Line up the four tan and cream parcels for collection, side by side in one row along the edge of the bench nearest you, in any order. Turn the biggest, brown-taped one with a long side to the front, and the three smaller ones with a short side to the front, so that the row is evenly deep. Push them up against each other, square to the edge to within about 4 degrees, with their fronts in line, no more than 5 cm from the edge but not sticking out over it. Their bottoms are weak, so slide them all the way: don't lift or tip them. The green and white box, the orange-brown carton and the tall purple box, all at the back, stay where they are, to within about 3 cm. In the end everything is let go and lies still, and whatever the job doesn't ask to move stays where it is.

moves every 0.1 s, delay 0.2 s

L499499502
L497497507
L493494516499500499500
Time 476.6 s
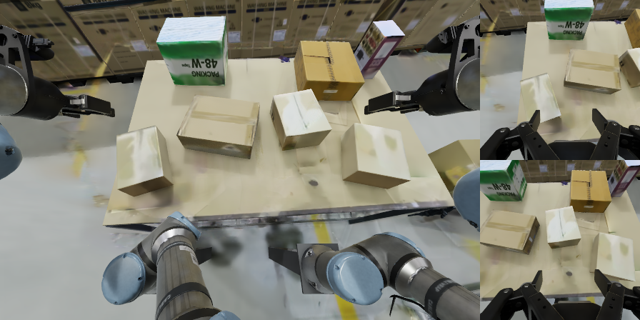C564 R587584327498587549600501502088 L406588327502588548600498500088

L489491527498500499500
L485489540497500499500
L481489554496500498500
L479490569495500498500
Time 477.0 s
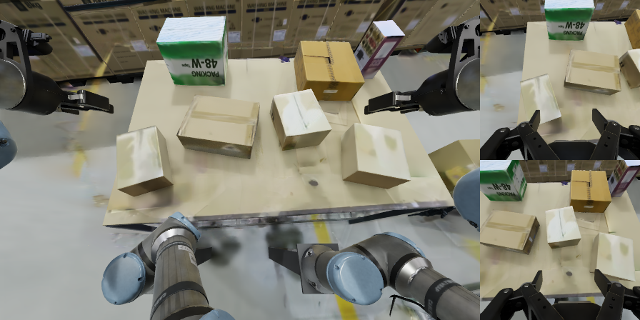C564 R587584327498587549600501502088 L405587330503588547600497500088

L479495585495500498500
L482502601494499498500
L487512616494499499500
L495523629494499499500
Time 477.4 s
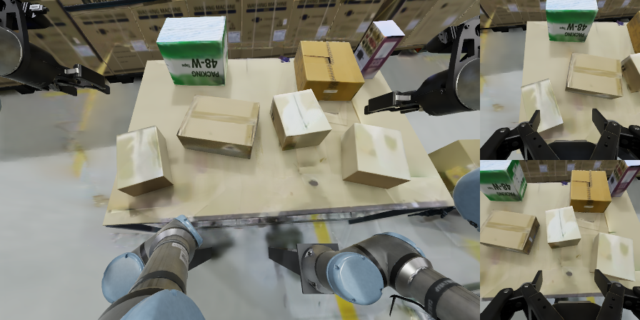C564 R587584327498587549600501502088 L400584345504590544600495501088

L500522603495499500500
L509533611495499500500
L519546619495499500500
L518540595496500500500
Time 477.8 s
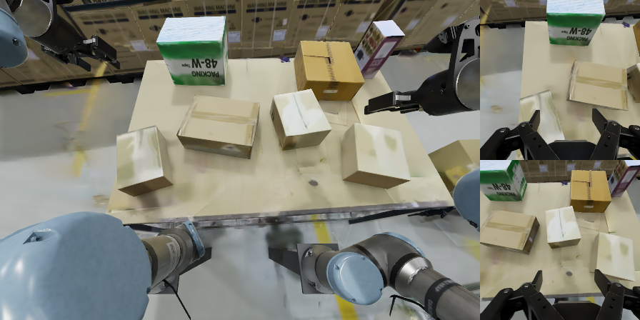C564 R587584327498587549600501502088 L398588373505592539600494502088

L529554607496500500500
L542569615496499501500
L537558592497499501500
L551574601497499501500
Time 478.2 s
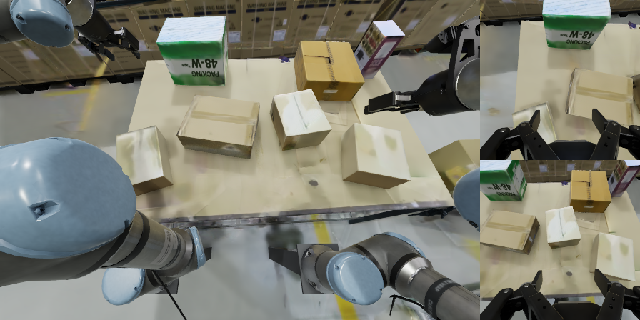C564 R587584327498587549600501502088 L402599398505593536600494502088

L540557573
L554573582497499501500
L569590587497499502500
L559576570
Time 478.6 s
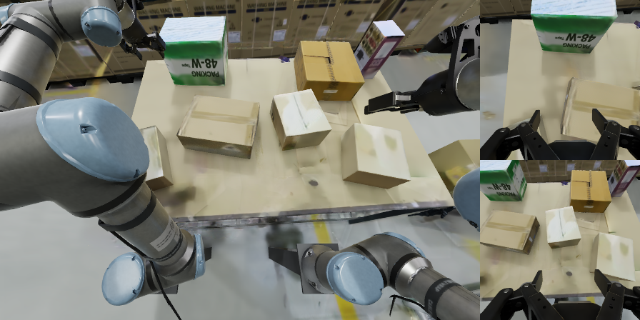C564 R587584327498587549600501502088 L411613419504594533600495503088

L572591572498499502500
L555568551
L567582553
L577594552499500502500
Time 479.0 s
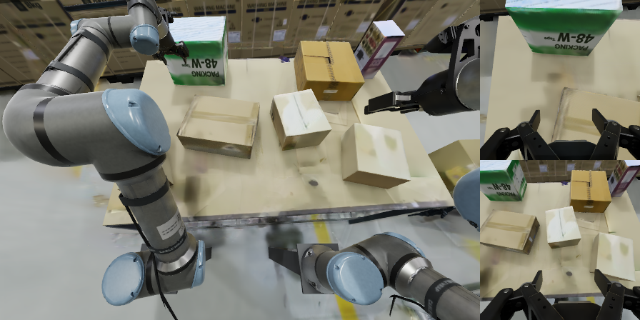C564 R587584327498587549600501502088 L427634440502595531600496504088

L564577541
L571586538
L573588533499499502500
L576591528
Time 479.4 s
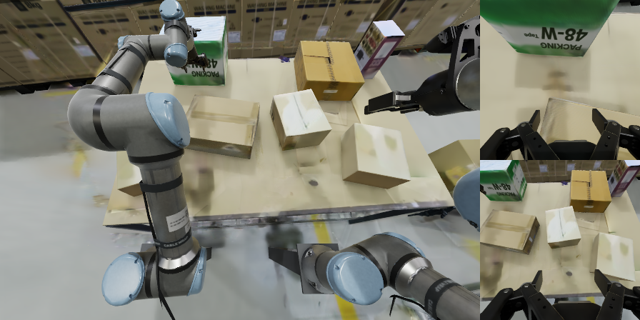C564 R587584327498587549600501502088 L443654452501595530600498504088

L573587523
L562575516
L547556511
L530536506
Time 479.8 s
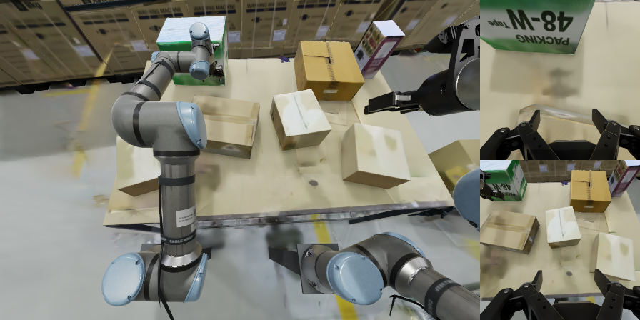C564 R587584327498587549600501502088 L460675459499596529600499505088

L518521503
L509511502
L505505501
L503503501
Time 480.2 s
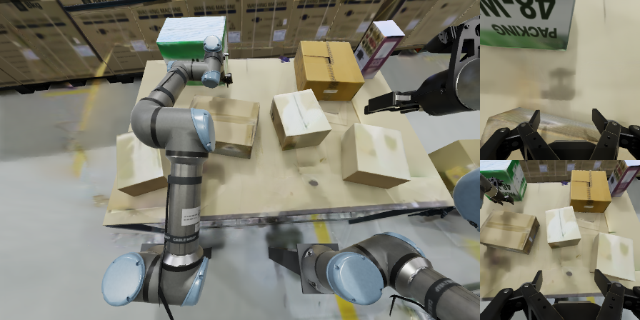C564 R587584327498587549600501502088 L469685461499596529600499505088

L502501501
hold
hold
hold
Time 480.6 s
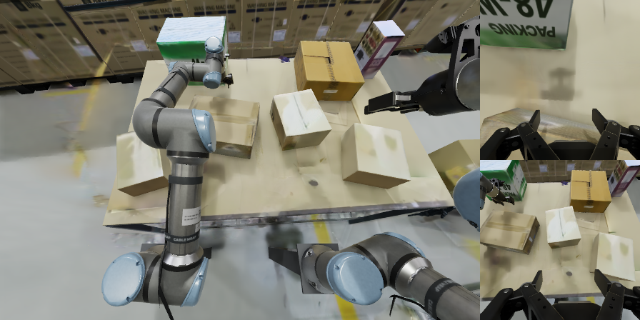C564 R587584327498587549600501502088 L470686461499596529600499505088

hold
R499499502
R498497509
R495494519
R492490533499500500500
R489488548498500499500
R486488564497500499500
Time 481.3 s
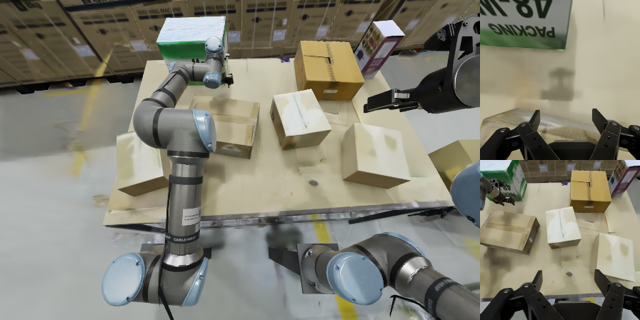C564 R586584328498587549600501502088 L470686461499596529600499505088

R483489579497499499500
R481494594496499499500
R480501608496499499500
R480510621495499499500
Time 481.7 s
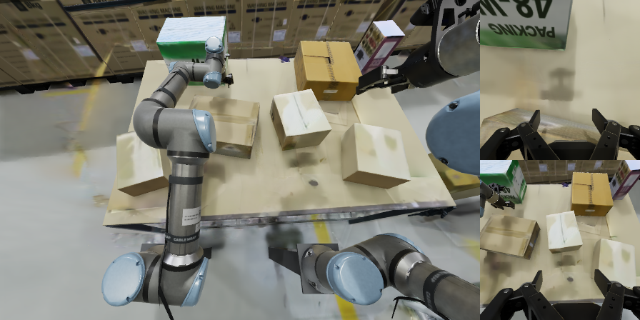C564 R583581342499588547600500503088 L470686461499596529600499505088

R481522631495499499500
R486521603496500500500
R488532609496500500500
R490545615496500500500
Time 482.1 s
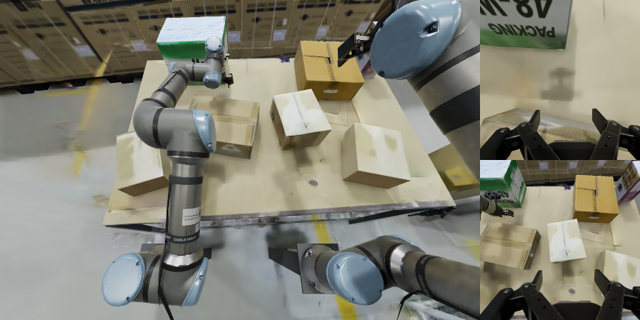C564 R579582366499590544600499503088 L470686461499596529600499505088

R493539592497500500500
R494553602497499500500
R497568609496499500500
R498558587497499500500
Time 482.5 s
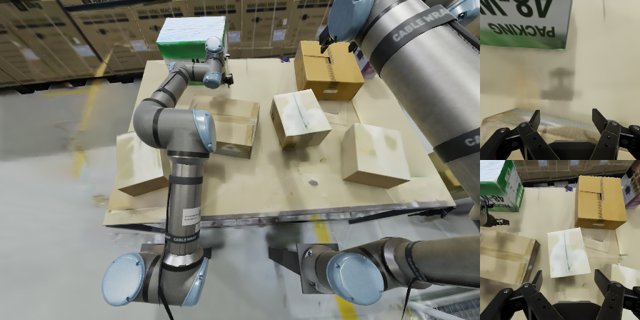C564 R576590393499591540600499503088 L470686461499596529600499505088

R501573596496499500500
R504588599496499500500
R504573578497500500500
R507588582497500500500
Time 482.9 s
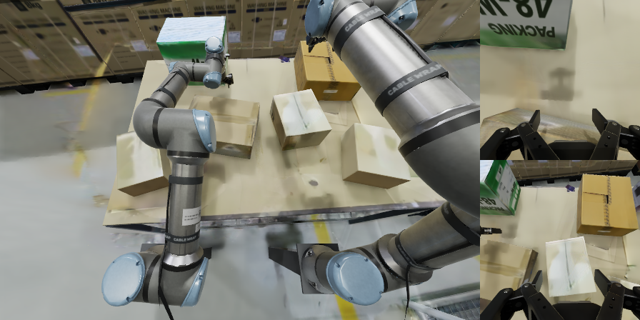C564 R575606419499593537600499504088 L470686461499596529600499505088

R510600581496500500500
R508581564
R511593564497499500500
R513600561497499500500
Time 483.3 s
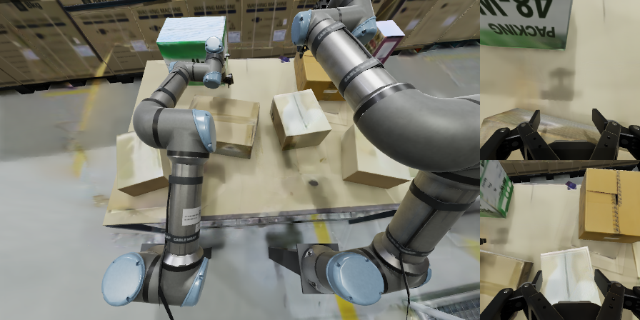C564 R576626439499594535600499504088 L470686461499596529600499505088

R515610560497499500500
R517614555497500500500
R517609547497500500500
R516597537
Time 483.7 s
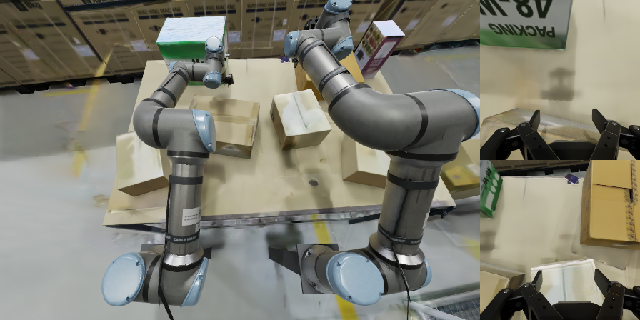C564 R579650454499595532600499505088 L470686461499596529600499505088

R514580528
R510559519498500500500
R507539512
R504523507
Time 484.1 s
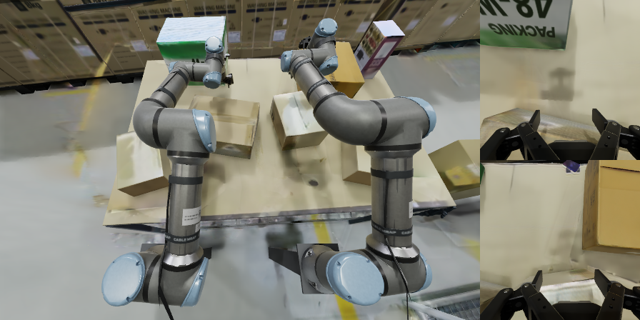C564 R583673464499595530600499505088 L470686461499596529600499505088

R502513503
R501507501
R501504500
R501502500
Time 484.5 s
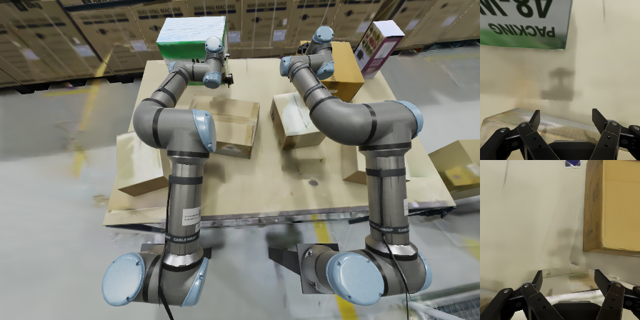C564 R584680466499596529600499505088 L470686461499596529600499505088

hold
hold
hold
hold
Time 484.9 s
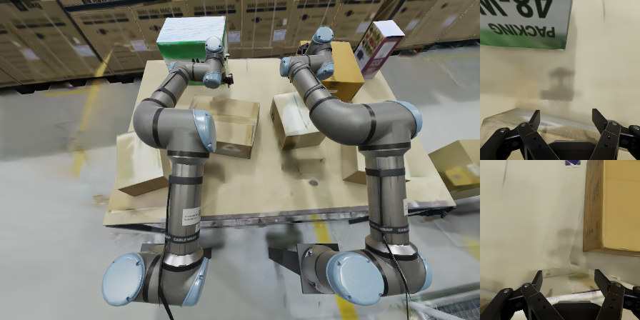C564 R584681466499596529600500505088 L470686461499596529600499505088

hold
R500506500 L500506499
R500512499 L500512499
R500518499 L500518498
R500522498 L500524498
R500524498 L500527497
R500525498 L500528497
R500525498 L500528497
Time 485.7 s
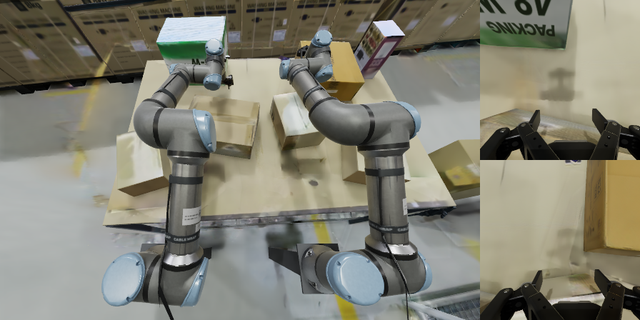C564 R584684466499596529600500505088 L470689461499595530600499505088

R500524498 L500528497
R500523495 L500527494
R500522492 L500526491
R500519491 L501522490
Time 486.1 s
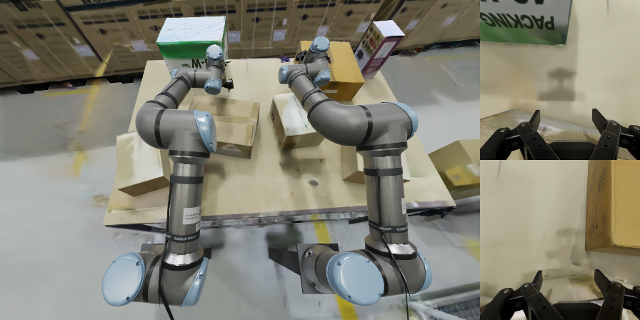C564 R584690466499596529600500505088 L470695460499595530600499505088

R500514486 L500517486
R499508483 L500512482
R498502480 L500506479
R497499478 L500502477
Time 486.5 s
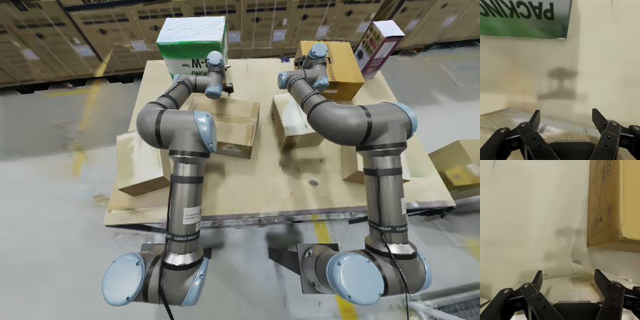C564 R584696463499596528600500505088 L470700458499596529600499505088

R497498482 L500501481
R497498481 L500502479
R498498480 L500502478
R498498478 L500503476
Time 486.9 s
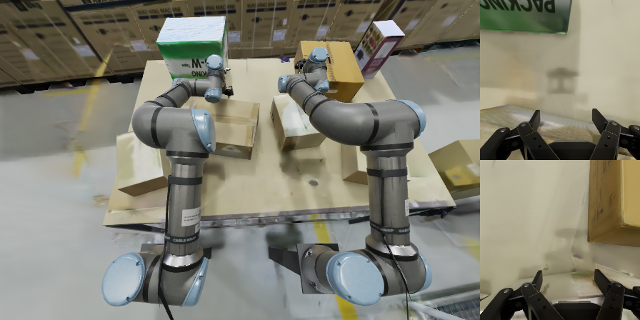C564 R584696459499596529600500505088 L469701454499595530600499505088

R497498477 L500503475
R498498481 L500503479
R497498480 L500503479
R497498480 L500502478
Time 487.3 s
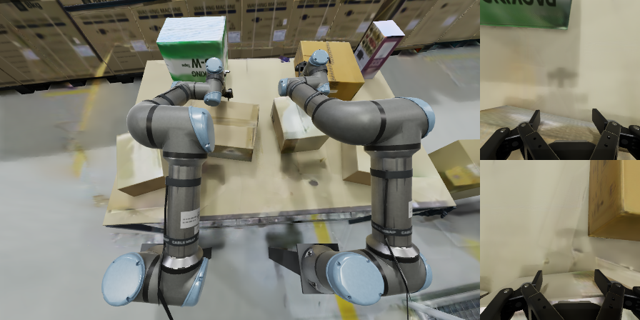C564 R584697454499596529600500505088 L469701449499595530600499505088

R497499478 L500502477
R497498477 L500502475
R497498476 L500502474
R497498475 L500502474
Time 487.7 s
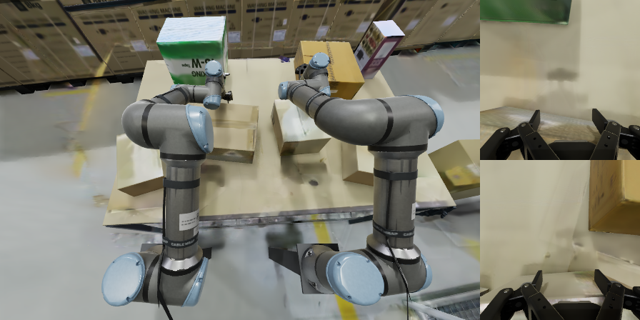C564 R583697449499596529600500505088 L469701444499595530600499505088

R497498475 L500503473
R497498479 L501502477
R497498479 L501502477
R497498478 L501502477
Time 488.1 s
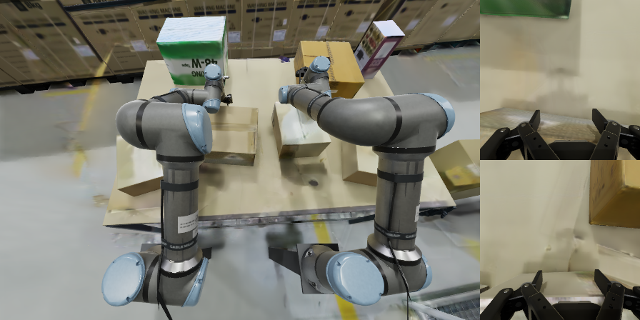C564 R583697443499596529600500505088 L468701438499595530600499505088

R497498477 L501502476
R497499476 L501502475
R497499475 L500502474
R497499475 L500502474
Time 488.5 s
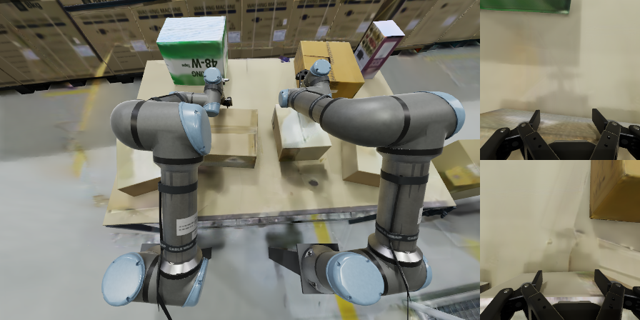C564 R582697438499596529600500505088 L468701433499595530600499505088

R497498475 L500502473
R497498479 L501502477
R497498479 L501502477
R497498479 L501503477
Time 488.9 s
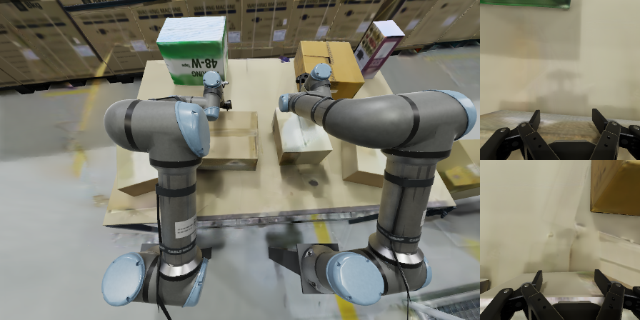C564 R582697432499596529600500505088 L468701428499595530600499505088

R497498477 L501502476
R497499476 L501502475
R497499475 L501502474
R497499475 L501502474
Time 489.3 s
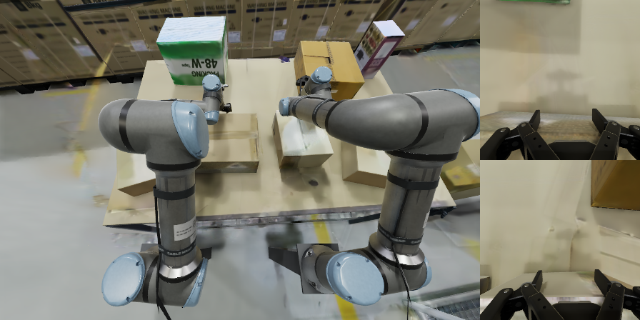C564 R581697427499596529600500505088 L468701423499595530600499505088

R497499476 L501502474
R498499479 L501502477
R498499480 L501502478
R498498481 L501502480
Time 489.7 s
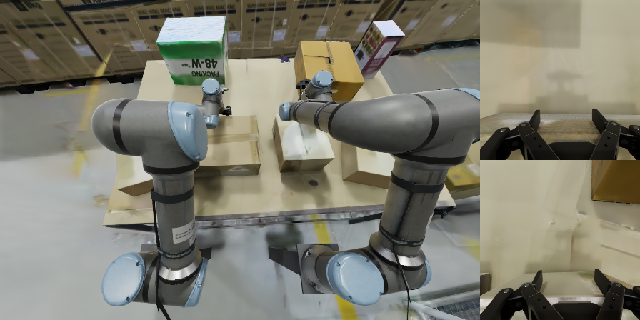C564 R580697421499596529600500505088 L468701417499595530600499505088

R498498483 L501502481
R498498484 L501502482
R498498485 L501502483
R498499486 L501502485
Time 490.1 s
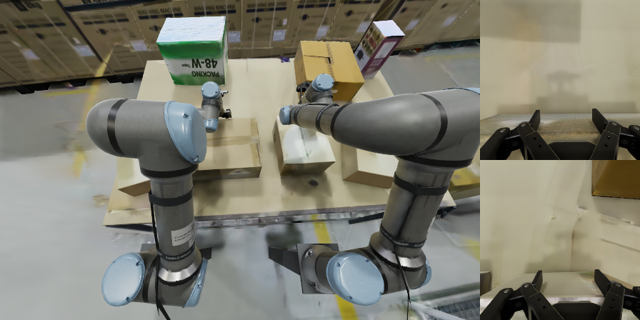C564 R580697416499596529600500505088 L468701412499595530600499505088

R498499488 L501502486
R498499489 L501502487
R498499490 L501502488
R498499491 L502502489
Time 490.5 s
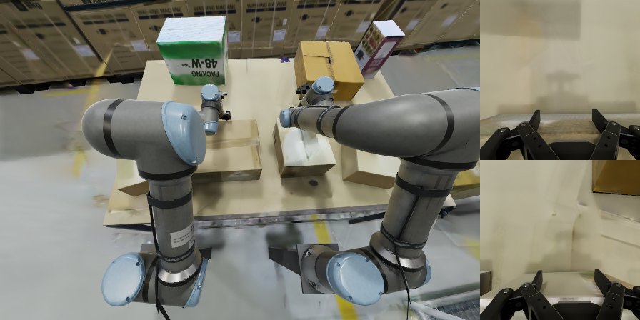C564 R580697413499596529600500505088 L467701409499595530600499505088

R499498492 L502502490
R499498492 L502502491
R499498493 L501502491
R499499494 L501502491
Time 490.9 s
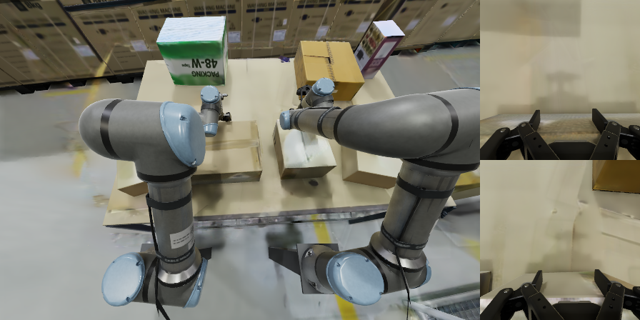C564 R580697411499596529600500505088 L467701407499595530600499505088

R499499494 L501502492
R499499495 L501502493
R499499495 L501502493
R499499495 L501502493
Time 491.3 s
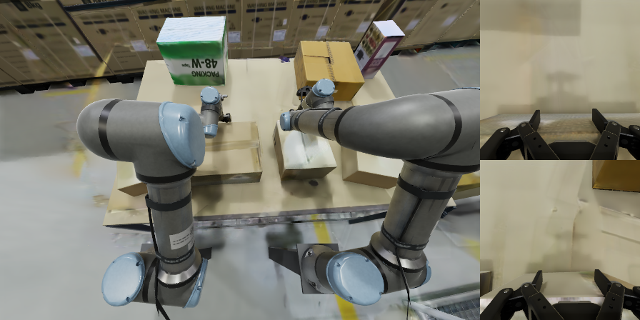C564 R579697410499596529600500505088 L467701406499595530600499505088

R499499495 L501502493
R499499495 L501502493
R499499495 L502503493
R499499495 L502503493
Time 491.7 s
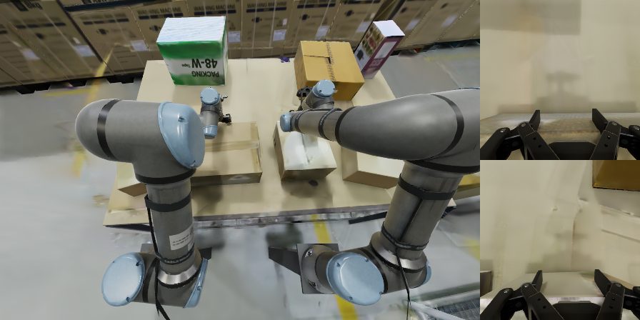C564 R579697409499596529600500505088 L467701405499595530600499505088

R499499495 L502503493
R499499495 L502503493
R499499496 L501503494
R499499497 L501503495
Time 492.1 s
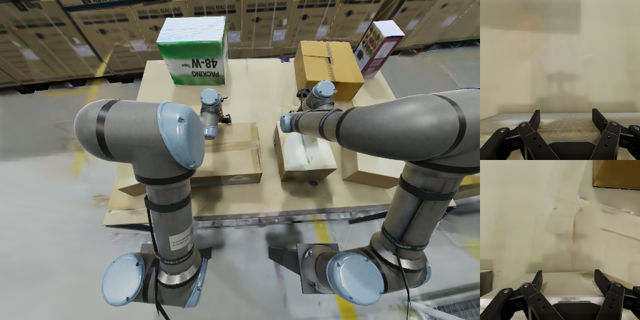C564 R579697408499596529600500505088 L467701404499595530600499505088

R499499498 L501502496
R499499498 L501502496
L501502496
L501502497
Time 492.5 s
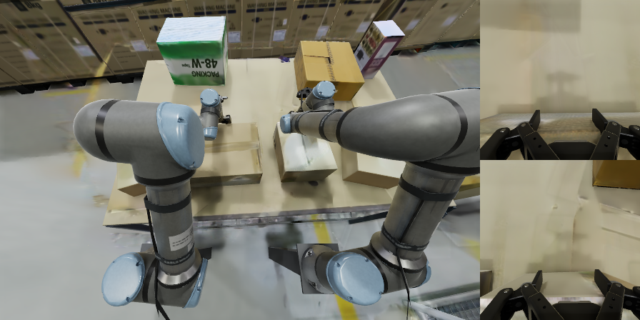C564 R579697407499596529600500505088 L468701403499595530600499505088

L501503497
L501503497
L501503497
R500499494 L502503491
R500499488 L502503485
R500499482 L502503479
R501499478 L503503476
R501499476 L503502474
R501499475 L503502474
R501499475 L503502473
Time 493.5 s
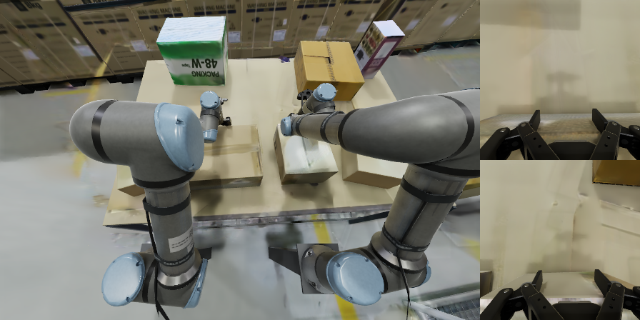C564 R579697403499596529600500505088 L468701399499595530600499505088

R500499478 L502502477
R500499478 L502502477
R501499478 L502502476
R501499477 L502502475
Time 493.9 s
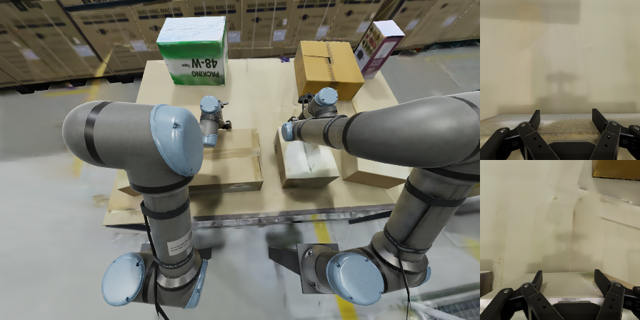C564 R580697397499596529600500505088 L468701394499595530600499505088

R501499476 L502502474
R501499475 L502502473
R501499475 L502502473
R501499475 L503502473
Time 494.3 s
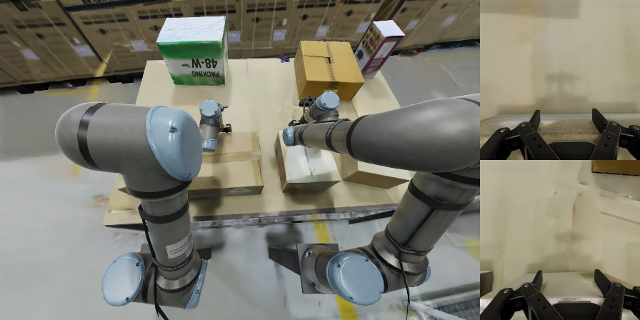C564 R580697393499596529600500505088 L468701389499595530600499505088

R501499478 L503502476
R501499478 L503502476
R501499478 L502502476
R501499477 L502502475
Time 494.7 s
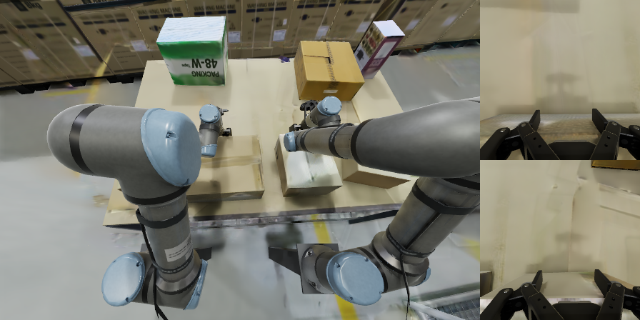C564 R580697386499596529600500505088 L469702383499595530600499505088

R501499476 L502502474
R501499475 L502502474
R501499475 L502502473
R501499475 L502502473
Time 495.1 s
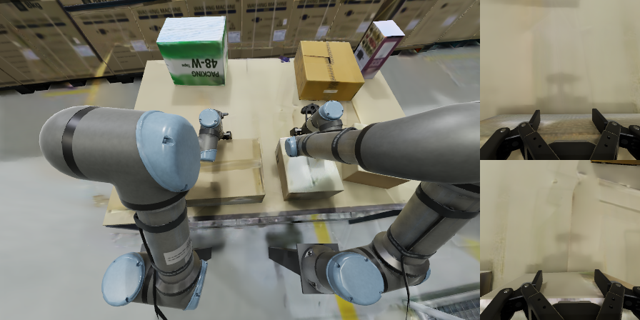C564 R581697381499596529600500505088 L469702378499595530600499505088

R500499479 L502502477
R500499480 L502502478
R500499481 L502502479
R501499483 L502502481
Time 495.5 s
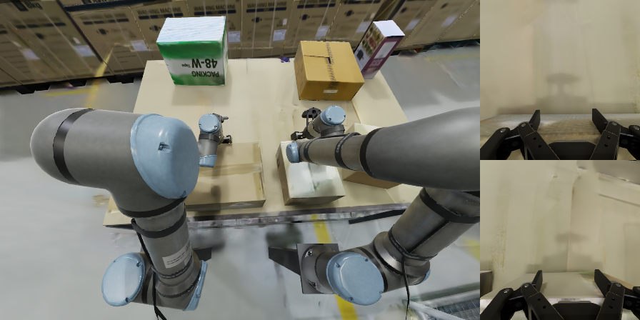C564 R581697375499596529600500505088 L469702372499595530600499505088

R501499486 L502502484
R500497494 L501499492
R500494502 L501497500
R499475507 L501477505
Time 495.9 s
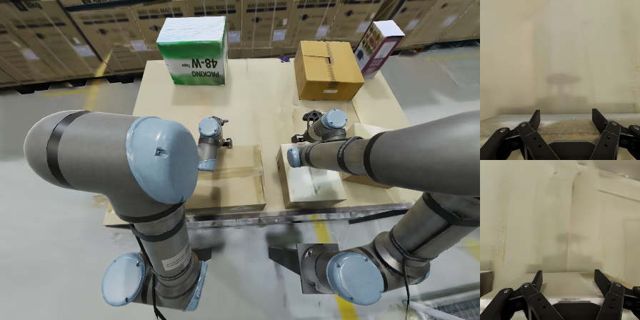C564 R581697371499596529600500505088 L469702368499595530600499505088

R499456510 L500458509
R499436511 L500438510
R499424509 L500425508
R500437506 L500439505
